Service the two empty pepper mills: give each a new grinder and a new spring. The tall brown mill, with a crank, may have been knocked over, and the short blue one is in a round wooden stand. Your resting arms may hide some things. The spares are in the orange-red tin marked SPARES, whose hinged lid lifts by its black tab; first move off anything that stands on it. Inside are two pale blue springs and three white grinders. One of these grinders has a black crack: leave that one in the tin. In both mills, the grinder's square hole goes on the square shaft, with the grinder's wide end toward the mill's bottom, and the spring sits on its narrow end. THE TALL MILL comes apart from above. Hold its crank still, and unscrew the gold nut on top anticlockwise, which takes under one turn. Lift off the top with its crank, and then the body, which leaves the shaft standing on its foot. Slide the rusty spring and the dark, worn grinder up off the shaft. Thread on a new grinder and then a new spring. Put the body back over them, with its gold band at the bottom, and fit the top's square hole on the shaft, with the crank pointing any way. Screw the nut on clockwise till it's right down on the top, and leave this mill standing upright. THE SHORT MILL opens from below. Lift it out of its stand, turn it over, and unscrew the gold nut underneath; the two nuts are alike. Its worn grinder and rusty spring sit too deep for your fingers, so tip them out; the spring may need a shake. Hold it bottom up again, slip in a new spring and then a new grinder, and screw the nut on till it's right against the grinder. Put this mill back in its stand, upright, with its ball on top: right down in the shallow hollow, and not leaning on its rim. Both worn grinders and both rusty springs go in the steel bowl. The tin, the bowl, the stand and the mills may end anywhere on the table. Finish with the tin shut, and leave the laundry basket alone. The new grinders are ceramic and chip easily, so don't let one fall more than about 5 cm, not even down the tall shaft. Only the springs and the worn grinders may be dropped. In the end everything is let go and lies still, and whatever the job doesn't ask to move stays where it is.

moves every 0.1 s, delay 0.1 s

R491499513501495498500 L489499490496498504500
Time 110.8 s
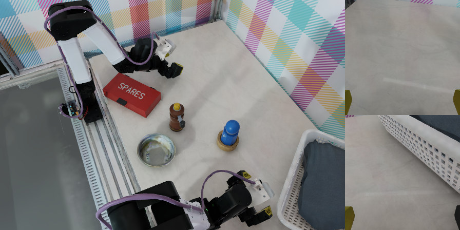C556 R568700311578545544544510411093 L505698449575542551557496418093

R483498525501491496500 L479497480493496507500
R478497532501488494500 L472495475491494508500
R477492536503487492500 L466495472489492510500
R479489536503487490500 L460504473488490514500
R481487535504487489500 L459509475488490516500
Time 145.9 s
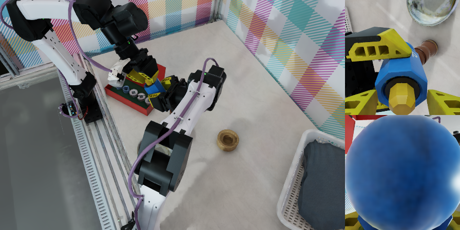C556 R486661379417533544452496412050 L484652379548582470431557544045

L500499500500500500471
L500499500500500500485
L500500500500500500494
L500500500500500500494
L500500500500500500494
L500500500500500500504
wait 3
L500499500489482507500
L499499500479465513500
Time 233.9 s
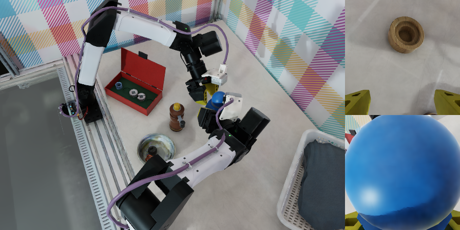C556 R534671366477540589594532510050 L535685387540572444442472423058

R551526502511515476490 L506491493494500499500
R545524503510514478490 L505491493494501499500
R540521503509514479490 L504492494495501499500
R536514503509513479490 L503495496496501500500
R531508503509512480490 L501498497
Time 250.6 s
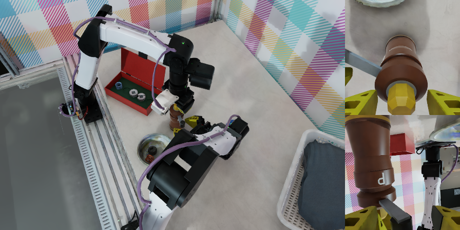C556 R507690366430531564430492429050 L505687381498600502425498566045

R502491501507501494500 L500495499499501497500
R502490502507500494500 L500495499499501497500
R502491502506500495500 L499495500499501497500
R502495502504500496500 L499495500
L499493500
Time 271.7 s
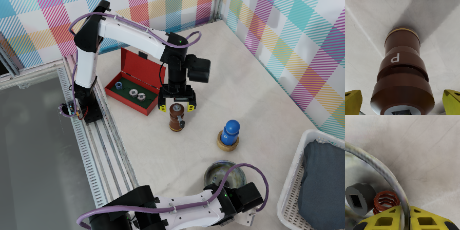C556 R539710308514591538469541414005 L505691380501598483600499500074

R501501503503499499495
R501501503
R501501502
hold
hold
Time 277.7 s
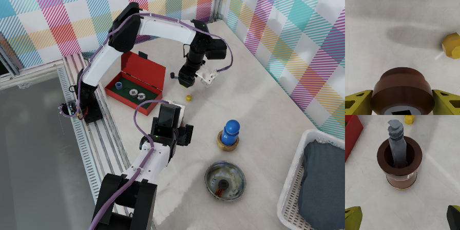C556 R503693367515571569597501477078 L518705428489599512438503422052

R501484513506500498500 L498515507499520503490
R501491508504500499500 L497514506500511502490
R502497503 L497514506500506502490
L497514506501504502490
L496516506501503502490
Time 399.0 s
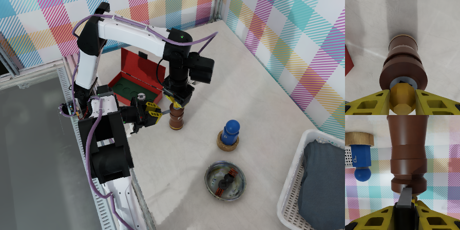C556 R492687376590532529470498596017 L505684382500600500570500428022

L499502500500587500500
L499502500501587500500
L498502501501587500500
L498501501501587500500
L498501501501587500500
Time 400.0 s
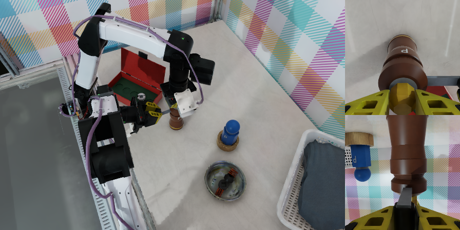C556 R492687376590532529470498596017 L506685382499600499402498479022

L499502503501587499500
L499502503501587498500
L499502503501564498500
L499501503502540498500
L500500503502521498500
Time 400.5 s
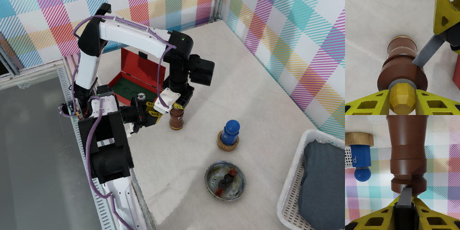C556 R492687376590532529471498596017 L505685382498600499420499560022

L500501503501512498500
L500501503501507498500
L500501503501505498500
L500500502501503498500
L500500502
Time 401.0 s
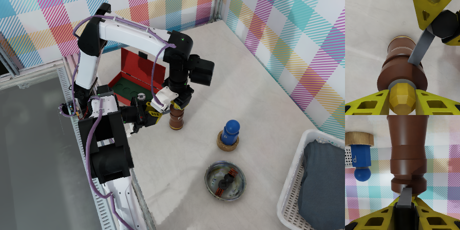C556 R492687376590532529470499596017 L505685382498600499427499568022

L500500502
L500500502
L500500502
hold
hold
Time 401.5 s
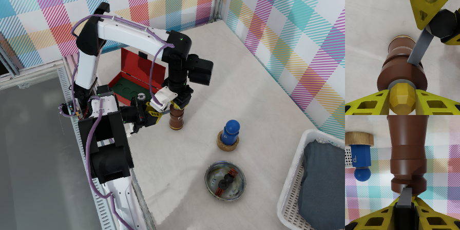C556 R492687376590532529470499596017 L505685382499600499428500569022

hold
hold
hold
hold
L500500500500499500523
L500500500500499500523
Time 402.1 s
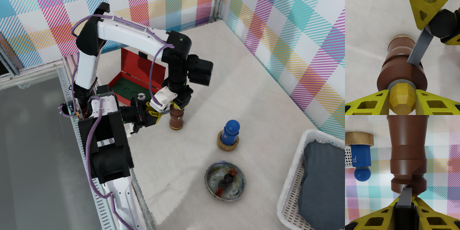C556 R492687376590532529470499596017 L505685382500600501428499569026

L500499499499499500514
L500497497
L500482496
L500467496
L500469496
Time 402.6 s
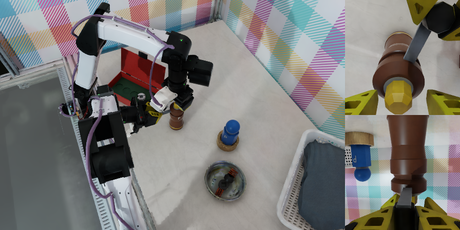C556 R492687376590532529470498596017 L507682383502600502428500569044

R499500500500500500533 L495481497499499503500
R499500500500500500532 L489498499500499507500
R499500500499500500520 L490501499499476507517
L493501499498452505517
R488496497 L495501498498433504508
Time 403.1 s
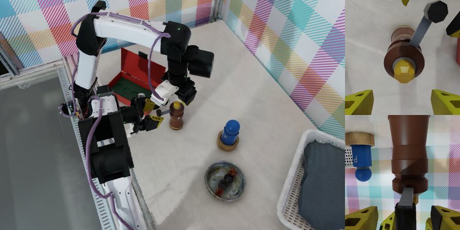C556 R492687376591532528471499596049 L506677383503600502418501557060

R476492494 L496501497498424503500
R469487487500496500530 L496501497498419503500
R467483480501493500530 L497501497498417503500
R476479469500488500516 L498501497498416503500
R484472461501485501500 L498501497498417503500
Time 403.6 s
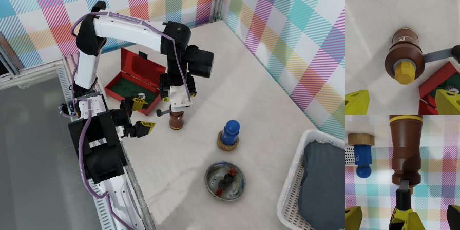C556 R482688370589531533464503593078 L506677383502600502406503467060

R491468472505487502500 L499502497498437503500
R492472493508492504500 L499503497498436503500
R493484507507496504500 L499503496498431503500
R496494507504498502500 L499503496497423502500
R496494505504498502500 L500503496497418502500
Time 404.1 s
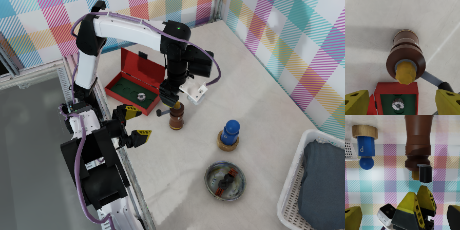C556 R480681362585532541456502590079 L505677383502600502461503408060

R497494504504498502500 L487501503498434501500
R498494503503499502500 L474498511499451499500
R498494501503499501500 L466495516500466497500
R499493501 L468483521500472492500
R499495500 L473479524500475489500
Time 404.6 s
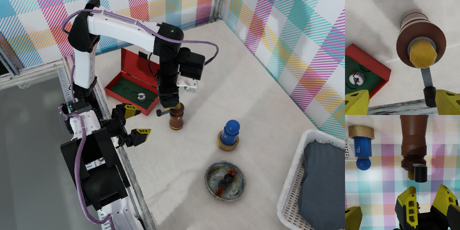C556 R479681364584532543454500589079 L495679386497600503517504402060

R500497499 L478484525501478490500
L478488529503478491500
L479490531503478492500
L482490530503481492500
L484488533504480492500
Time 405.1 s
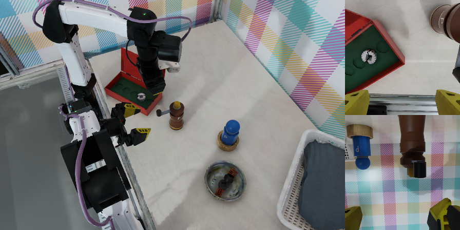C556 R479680364584532544454498589079 L482673397505600506545503411060

L484488536504480492500
L485490534504482493500
L486490537504482493500
L486489539505482493500
L488490537505483494500
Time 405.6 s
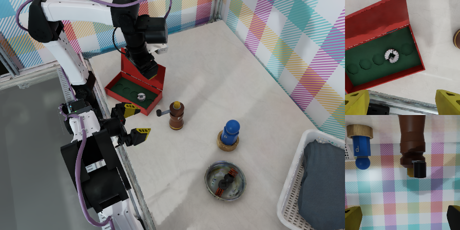C556 R479680364584532544454499589079 L476670411511599511565501424060

L490490538505484494500
L492491535504486495500
L494492534504487496500
L496492528504490496500
L498493519503494496500
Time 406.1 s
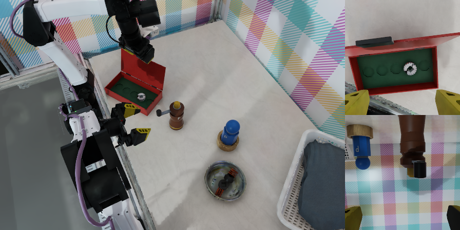C556 R479680364584532544454499589079 L472668423512598517579501439060

L500495517503496496500
L501496516503497496500
L502497516503498497500
L503498514503499497500
L504498513503499496500
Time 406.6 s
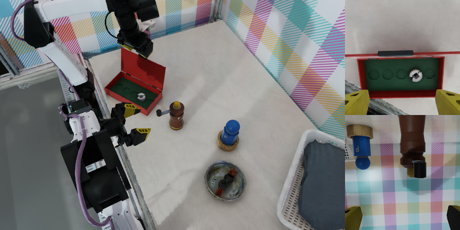C556 R479680364584532544454499589079 L471667429511598518584500446060

L504499513503499496500
L504499514503499496500
L505498512503499496500
L505497509503500497500
L505497506503501497500
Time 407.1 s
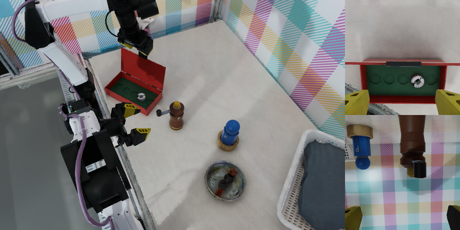C556 R479680364584532544454499589079 L471668432512597519586500448060

L504497505503501497500
L504497505503501497500
L504497505503501498500
L503497504503501498500
L502497503
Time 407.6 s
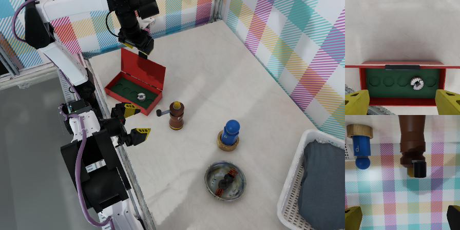C556 R479679364584532544454499589079 L471668432513597521585500448060

L501497502
L500498501
hold
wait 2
L502507504
L504513507
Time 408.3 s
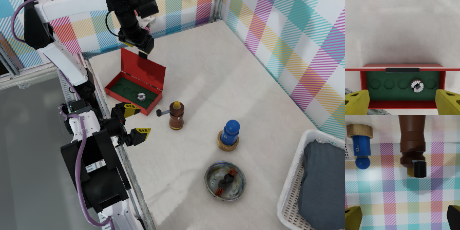C556 R479679364584531544454499589079 L472668433514596522585499447060

L505517508
L506516506
L507514504
L507513502
L505511501
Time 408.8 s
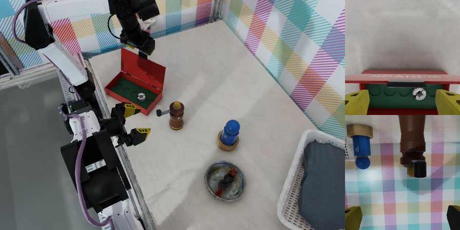C556 R479679364584531544454499589079 L472673436515596523585500448060

L505511501
L504512501
L504513501
L503513501
L503510500
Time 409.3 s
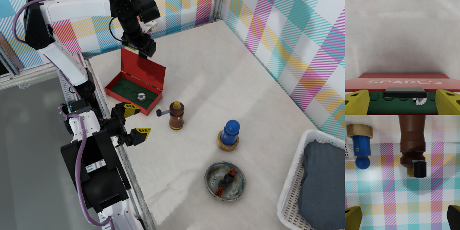C556 R479679364584531544454499589079 L473675437515596524585499448060

L503508500
L503506499
L502506499
L502506498
L502506498498501502500
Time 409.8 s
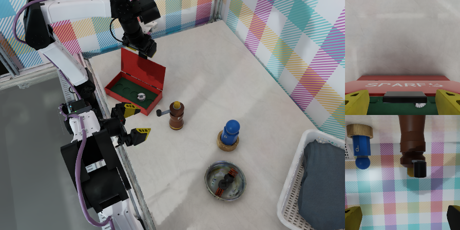C556 R479679364584531544454499589079 L474676437516596524585499448060

L501506498498501502500
L501506498
L501504498
L501502498
L501501498
hold
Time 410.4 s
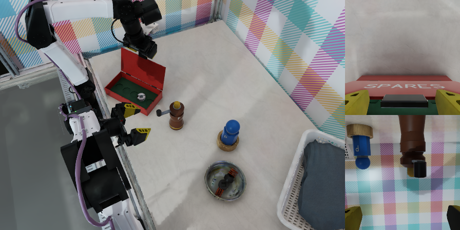C556 R479679364584531544454499589079 L474677437514596523585500447060

hold
hold
L500500500499500500475
L500500500500500500475
L500500500500500500487
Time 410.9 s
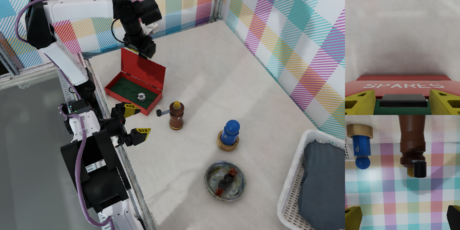C556 R479679364584531544454499589079 L474677437514596522585500447044

hold
hold
hold
L500500500500500500506
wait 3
L494497491499500501500
L489495483497500501500
L483494474496500502500
L478494468495499502500
L474495462494499503500
L473498460493499503500
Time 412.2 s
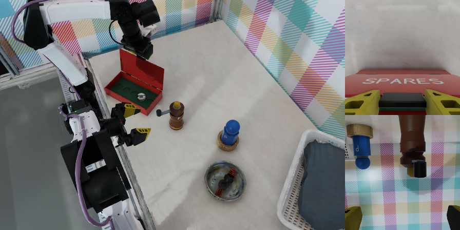C556 R479679364584531544454499589079 L471676432514597522585500447040

L473502461493499504500
L473505461492499504500
L474510462491500504500
L474513462491500505500
L475517463491500505500
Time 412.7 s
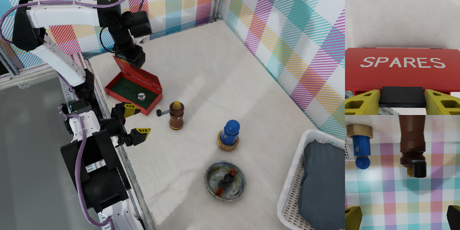C556 R479679364584531544454499589079 L465677422513597520585499448040

L476520464490500506500
L478523467490499505500
L480525470490498505500
L483526474492496503500
L486526478493495502500
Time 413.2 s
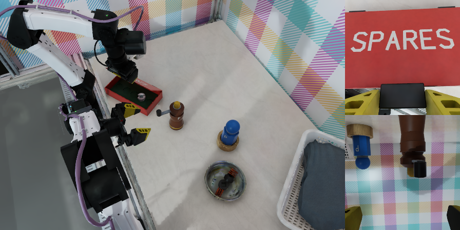C556 R479679364584531544454499589079 L457687410506599511583501444040

L489527482494495501500
L490528485494495501500
L493527488494496500500
L495523491495496500500
L497518493496497499500
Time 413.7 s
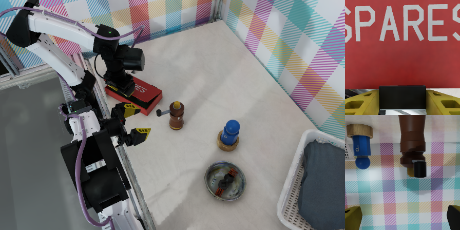C556 R479679364584531544454499589079 L454697405502600504584500446040

L498511495498498499500
L499510497
L499509498499499500500
L499511498
L500510498498499500500
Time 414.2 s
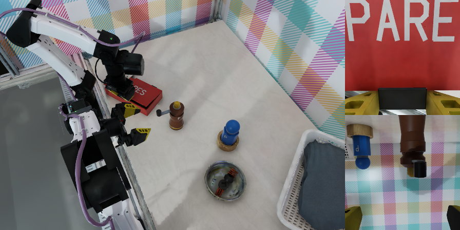C556 R479679364584531544454499589079 L453702404502600502585499447040

L500511499
L500510499
L500509499
L500506499
L500504500
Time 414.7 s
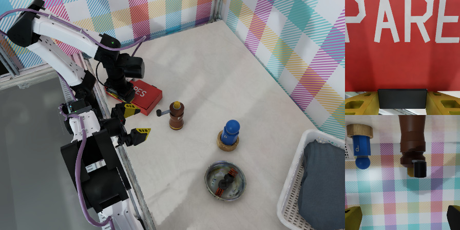C556 R479679364584531544454499589079 L453706403502600501585499447040

L500502500
hold
hold
hold
L500501500499499501522
L500500500499499501522
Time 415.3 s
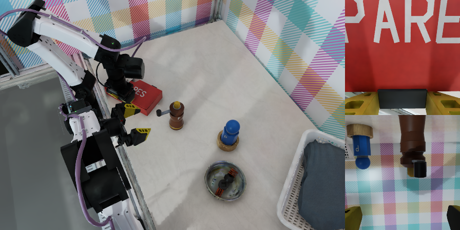C556 R479679364584531544454499589079 L453706403502600501585499447048

L500499500500500501513
hold
L499485500
L499472500
L499456500500501500518
L497447500500500500518
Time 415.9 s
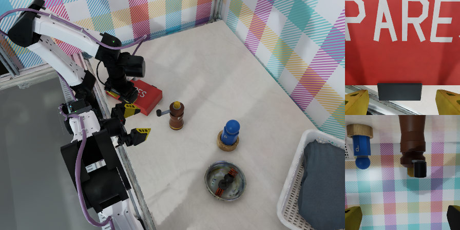C556 R479679364584531544454499589079 L454703403502600500585498448065

L491460501500501502509
L486477501501500504500
L484491501501500505500
L488494501501500504500
L492493501
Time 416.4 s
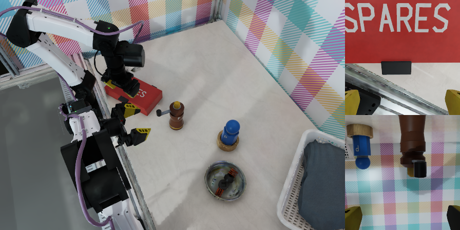C556 R479679364584531544454499589079 L455693403502600500585498447078

L494493501
L496493500
L499495500
L499497500
hold
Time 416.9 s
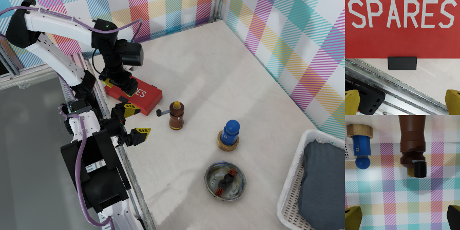C556 R479679364584531544454499589079 L453692403501600500585499447078

hold
hold
hold
hold
hold
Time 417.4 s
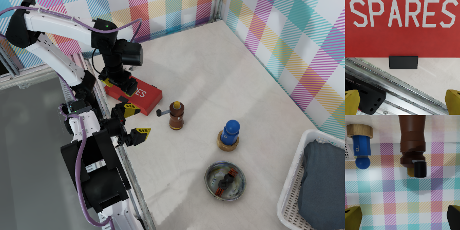C556 R479679364584531544454499589079 L453691403501600500585499447078

hold
hold
hold
hold
hold
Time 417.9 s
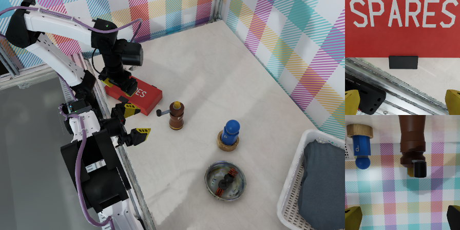C556 R479679364584531544454499589079 L453691403501600500585499448078

hold
hold
hold
hold
hold
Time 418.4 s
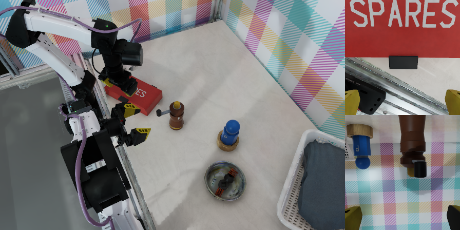C556 R479679364584531544454499589079 L453691403501600500585499448078

done
